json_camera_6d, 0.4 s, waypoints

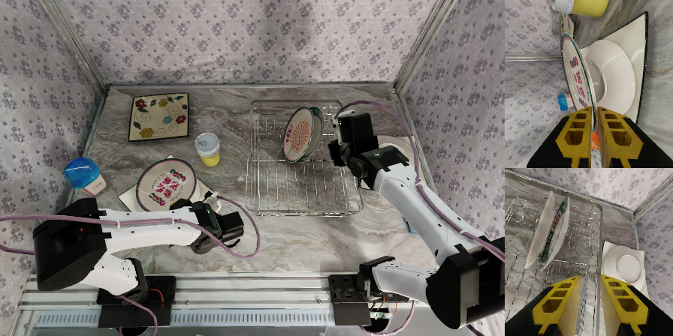R 254 -60 805, 13 -24 96, 96 -23 -19, 24. L -201 108 808, -48 -31 82, 38 77 52, 4. Camera 852, -1 -50 -87
{"right": {"position": [0.254, -0.060, 0.805], "rotation": [-0.265, -0.943, -0.200, 0.955, -0.228, -0.187], "gripper": 0.024}, "left": {"position": [-0.201, 0.108, 0.808], "rotation": [0.786, -0.565, 0.252, 0.385, 0.765, 0.516], "gripper": 0.004}}

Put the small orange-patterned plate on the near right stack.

{"right": {"position": [0.205, -0.039, 0.805], "rotation": [-0.012, -0.972, -0.233, 0.981, 0.033, -0.189], "gripper": 0.024}, "left": {"position": [-0.218, 0.103, 0.797], "rotation": [0.800, -0.520, 0.299, 0.288, 0.771, 0.568], "gripper": 0.000}}
